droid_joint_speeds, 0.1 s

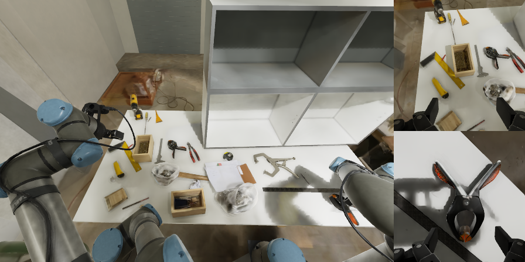R joints -135 -107 -109 -52 91 89, 291 -819 71, 0 -1 -100, -71 70 0, 88. L joints -46 -53 -110 -85 72 41, 371 397 418, 49 1 -87, -1 -100 -2, 88. Camera -88 1 966, 69 2 -73, 4 -100 1

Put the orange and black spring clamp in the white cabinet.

[0.02, 0.00, 0.01, -0.02, -0.02, 0.03, 0.00, 0.00, 0.00, 0.00, 0.00, 0.00, 0.00, 0.00]
